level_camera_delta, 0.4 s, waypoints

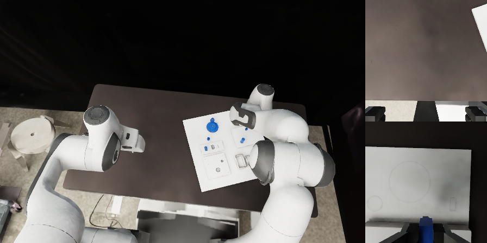R 351 1131 565, 0 100 0, 97 0 26, 12. L -223 879 315, 0 100 1, 99 0 -10, 78. Camera 1189, 1 90 44, 100 -1 0

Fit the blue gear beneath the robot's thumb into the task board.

R456498465500500500491 L500500500500500500501
